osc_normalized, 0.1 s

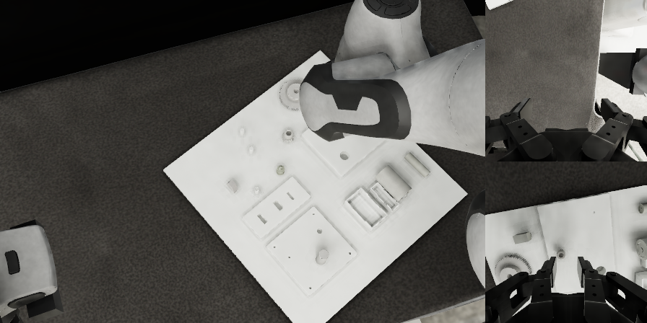R 552 -270 74, 2 0 -100, -97 -22 -2, 27. L 322 256 310, -3 -2 -100, -100 -3 3, 85. Camera 163 41 1033, 34 -11 -93, -30 -95 0

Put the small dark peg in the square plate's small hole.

[-0.002, 0.001, 0.000, 0.000, 0.000, 0.000, 0.36, 0.000, 0.000, 0.000, 0.000, 0.000, 0.000, -1.00]
